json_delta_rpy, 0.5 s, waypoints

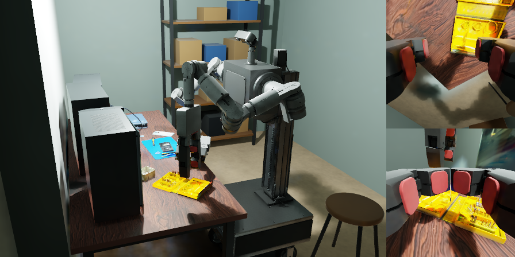R 427 205 111, 45 90 -2, 89 -44 6, 1. L 469 347 138, 3 14 -99, -70 -71 -12, 106. Camera 935 1680 852, -32 -88 -34, -94 34 0

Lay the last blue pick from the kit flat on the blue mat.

{"right": {"position": {"x": 39.3, "y": -195.8, "z": -26.6}, "rotation": {"roll": -5.1, "pitch": 12.6, "yaw": -1.7}, "grip": 0.00}, "left": {"position": {"x": 0.0, "y": 0.1, "z": -0.1}}}
